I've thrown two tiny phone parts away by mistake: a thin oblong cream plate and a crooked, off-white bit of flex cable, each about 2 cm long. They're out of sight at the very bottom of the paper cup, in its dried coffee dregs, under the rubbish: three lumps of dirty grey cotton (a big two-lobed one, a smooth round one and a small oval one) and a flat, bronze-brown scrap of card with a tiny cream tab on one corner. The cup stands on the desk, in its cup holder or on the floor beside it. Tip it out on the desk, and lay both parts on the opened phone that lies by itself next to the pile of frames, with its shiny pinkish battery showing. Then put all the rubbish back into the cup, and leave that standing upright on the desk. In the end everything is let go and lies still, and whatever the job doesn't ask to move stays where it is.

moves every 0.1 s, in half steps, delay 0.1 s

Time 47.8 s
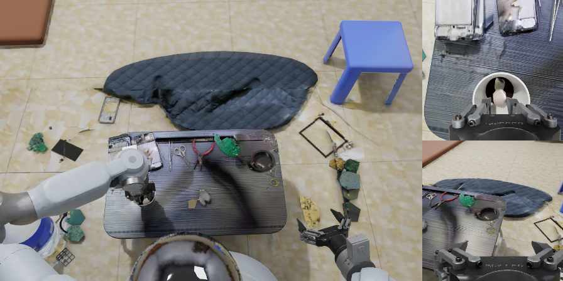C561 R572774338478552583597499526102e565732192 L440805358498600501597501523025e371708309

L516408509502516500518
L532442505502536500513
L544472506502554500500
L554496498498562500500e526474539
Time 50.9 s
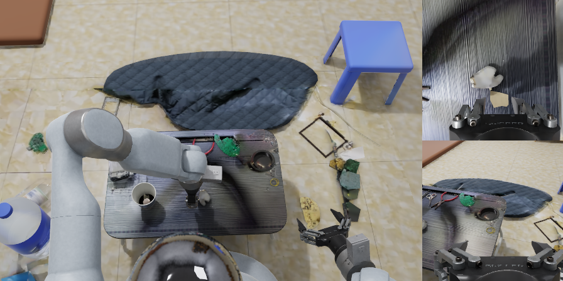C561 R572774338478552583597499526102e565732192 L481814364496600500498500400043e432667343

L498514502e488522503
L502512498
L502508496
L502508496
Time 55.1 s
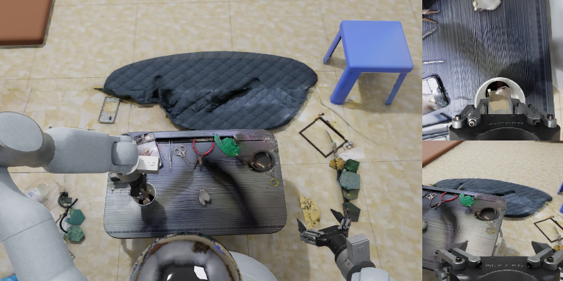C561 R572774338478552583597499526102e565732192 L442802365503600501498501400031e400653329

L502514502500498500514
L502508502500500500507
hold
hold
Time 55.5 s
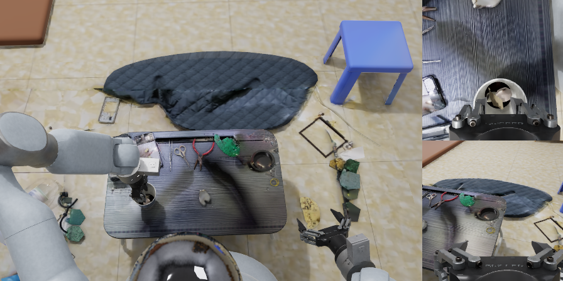C561 R572774338478552583597499526102e565732192 L442805365503600501498501400039e400655330

hold
hold
L502466500
L500432500
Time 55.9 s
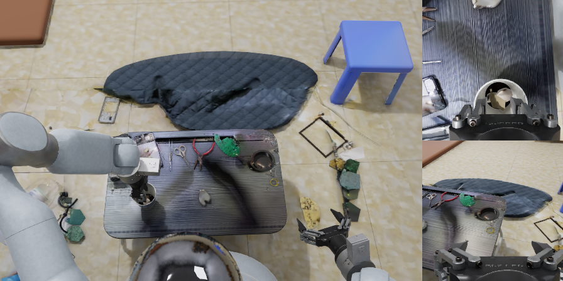C561 R572774338478552583597499526102e565732192 L442803365502600500498500400038e400653329

L514424505500488500510
L526436501500476500510
L548466500500460500508
L562492503500446502500
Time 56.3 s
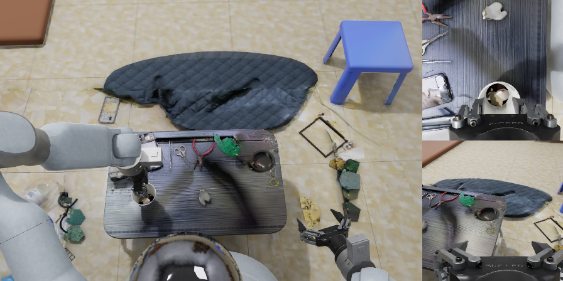C561 R572774338478552583597499526102e565732192 L445791366502600501512500401047e400648327

L570508497496444502500e535522530
L572512499496444500500e549518532
L566512509500444502500
L566516505498442504500
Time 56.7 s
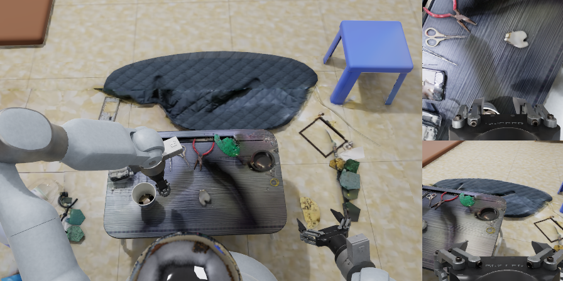C561 R572774338478552583597499526102e565732192 L458792365501600500553499415048e406651331

L568520501498444502500
L568522505500444502500e569518529
L566524505498442502500e559530527
L566524509498442504500
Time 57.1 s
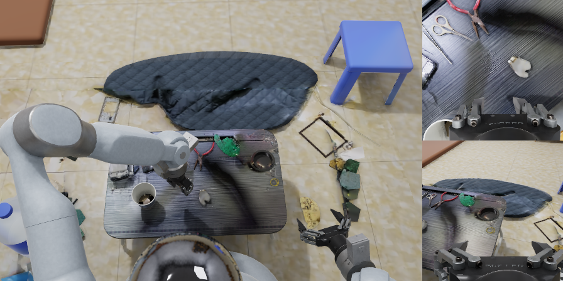C561 R572774338478552583597499526102e565732192 L471796364500600498584499446048e415658337

L568526507498442502500
L570526507500444502500e415730514
L568540493494446494500e442712501
L565548489492456492500e498642496
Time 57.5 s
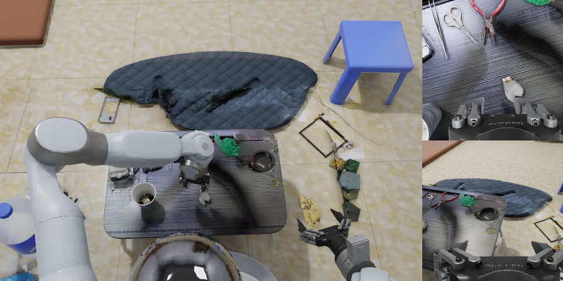C561 R572774338478552583597499526102e565732192 L483801365496600498599503484048e414681341

L532530495496478498500
L512510499
hold
hold
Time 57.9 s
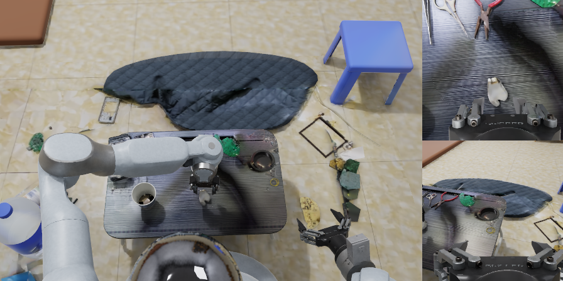C561 R572774338478552583597499526102e565732192 L489806364499600496600501498048e414697341

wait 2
L500516500
L500532500
L498542498e493566486
L496546498e489580479
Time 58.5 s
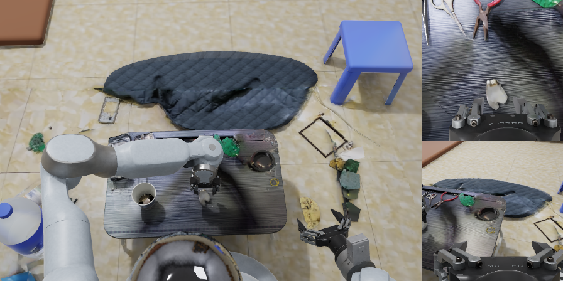C561 R572774338478552583597499526102e565732192 L489810365499600496600501498048e414700341

L502536494
L500522498
L500510502e493534488
L500508500e491538486
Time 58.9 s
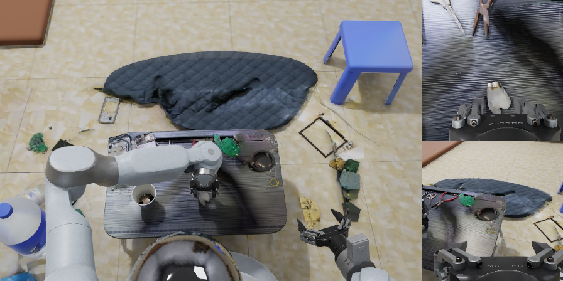C561 R572774338478552583597499526102e565732192 L489816364498600496600502498048e413709338

L502506496498498498466
L498504500500500500466
L496502502500500500476
L496502500500500500488e494510496
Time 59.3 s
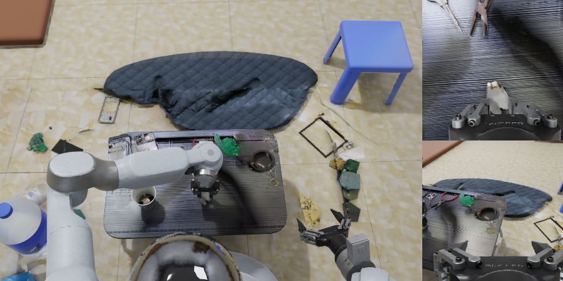C561 R572774338478552583597499526102e565732192 L489817364499600496600501498028e413714337

L498502500500500500488e494510496
L498500498500500500488
L498500500
hold
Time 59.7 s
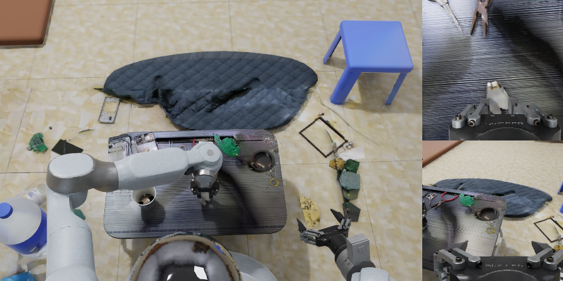C561 R572774338478552583597499526102e565732192 L489817364499600496600501498028e412714336

L500464500
L500430500
L498392506
L490376506e464458500
L448404504506500498490e431466481
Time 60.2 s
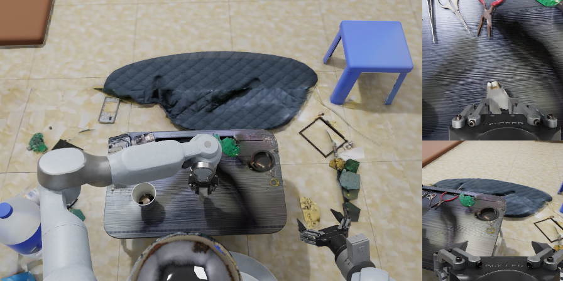C561 R572774338478552583597499526102e565732192 L487802363498600495600502498028e407709336

L414440496506500496490
L380476488504502500490
L380490490506502498490
L378500488
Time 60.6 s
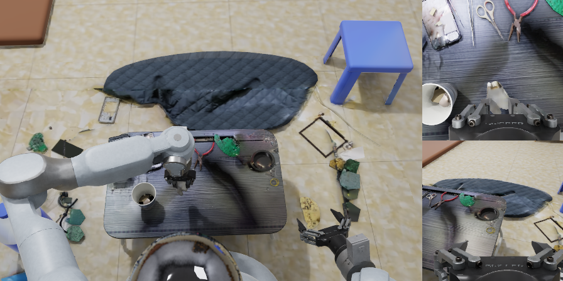C561 R572774338478552583597499526102e565732192 L465792363499600499600501498028e388702326

L375502486504500500490
L392506489506500500490e427470433
L410510488e443470441
L450506492
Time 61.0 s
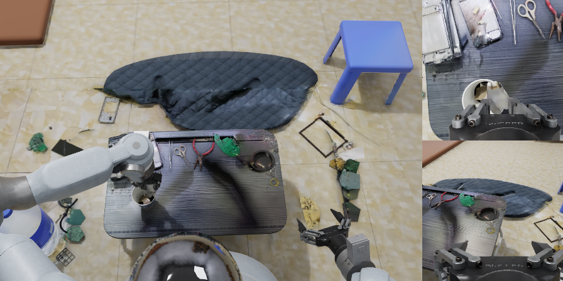C561 R572774338478552583597499526102e565732192 L445793362500600502600500499028e373698314

L484502495
L504500498
hold
hold
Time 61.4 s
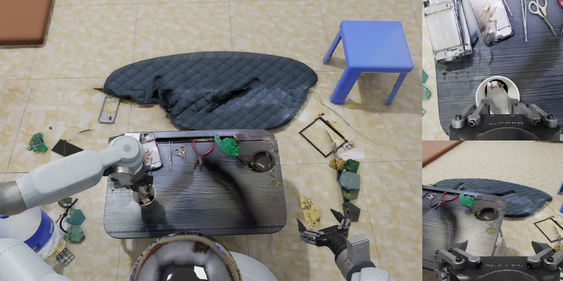C561 R572774338478552583597499526102e565732192 L440793361500600502600500499028e370697311

hold
L500528498
L500558496
L496556490
L496534494
L498514502500500500515
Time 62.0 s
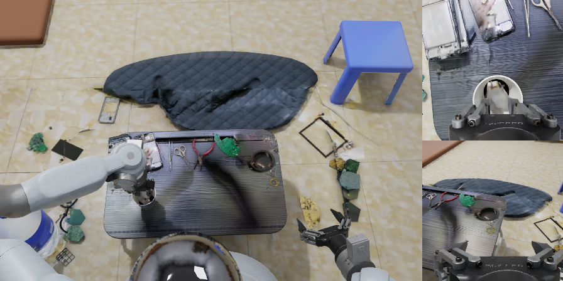C561 R572774338478552583597499526102e565732192 L440801360500600503600500498028e370700311

L498508500500500500515e504488508
L498504498500498502511e504486508
hold
hold
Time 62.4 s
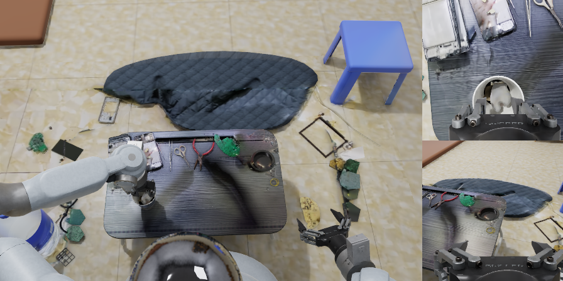C561 R572774338478552583597499526102e565732192 L440803360499600503600501498041e371699312

hold
hold
L500466500
L500432500
L500406490502502498540
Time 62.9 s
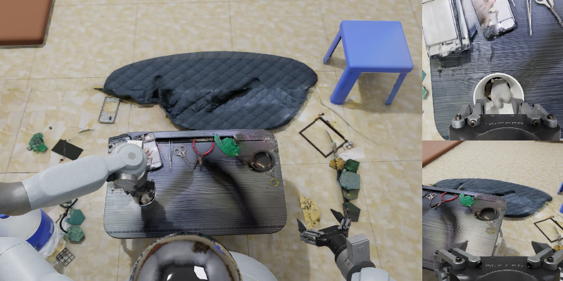C561 R572774338478552583597499526102e565732192 L440799359499600501600501499041e370697312

L499400470502502498540
L500414456502502500540
L502426452504502500531
L501460470502500498520e487468481
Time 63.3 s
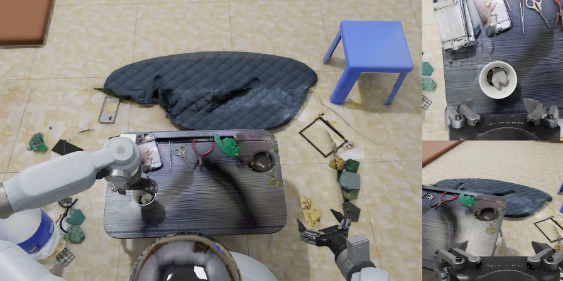C561 R572774338478552583597499526102e565732192 L439781353499600502600501498087e366690307

L502484492502500498510e496478494
hold
hold
hold
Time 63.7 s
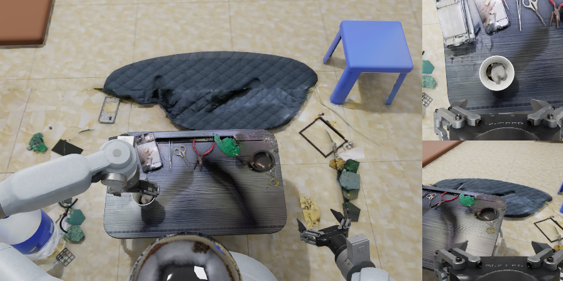C561 R572774338478552583597499526102e565732192 L440778350500600503600500498101e365686305

hold
hold
hold
hold
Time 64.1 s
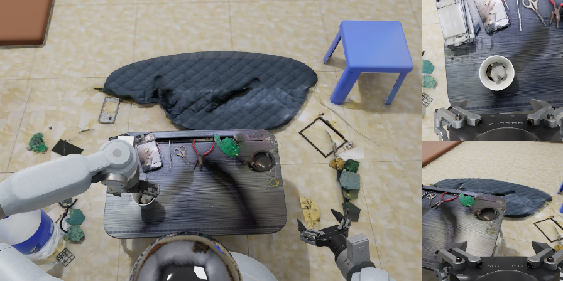C561 R572774338478552583597499526102e565732192 L440778350500600503600501498101e365686305

hold
hold
hold
hold
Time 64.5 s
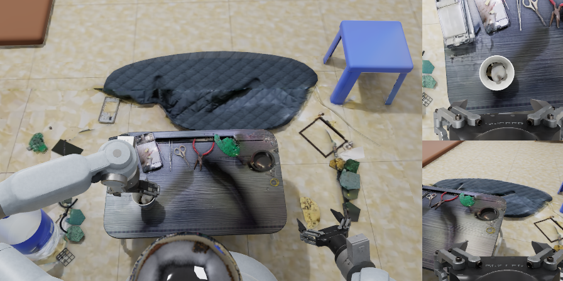C561 R572774338478552583597499526102e565732192 L440778350500600503600501498101e365686305

hold
hold
hold
hold
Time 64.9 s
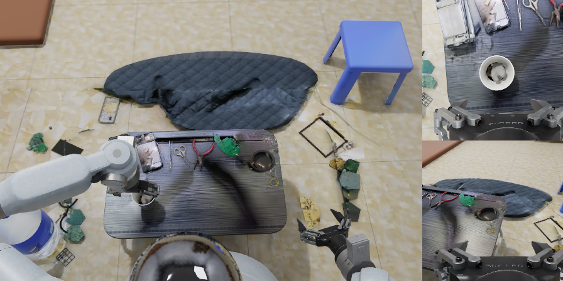C561 R572774338478552583597499526102e565732192 L440778350499600503600501498101e365686305

done
